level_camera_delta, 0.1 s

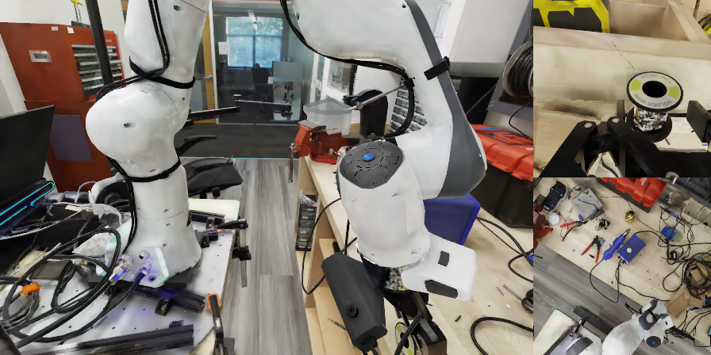R 260 419 277, 41 91 2, -9 2 100, 64. Camera 465, 1 44 90, 100 -3 0

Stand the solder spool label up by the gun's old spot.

R513513499502499498501
